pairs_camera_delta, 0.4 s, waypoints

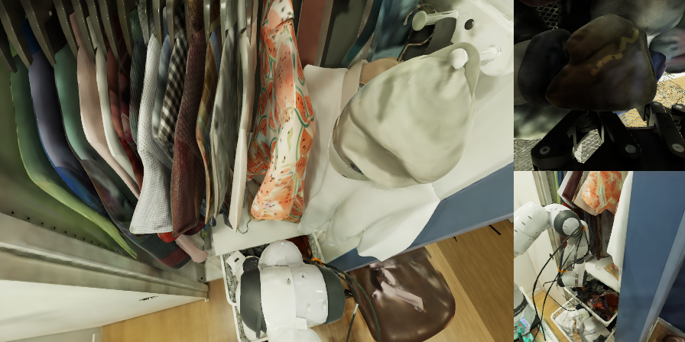R -81 487 1089, -19 47 86, -3 87 -49, 38. Camera 1036, 1 -48 -88

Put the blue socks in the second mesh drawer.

position x=+9 y=-55 z=-128 rotation rx=-0.1 ry=-0.2 rz=-0.5 grip=-38
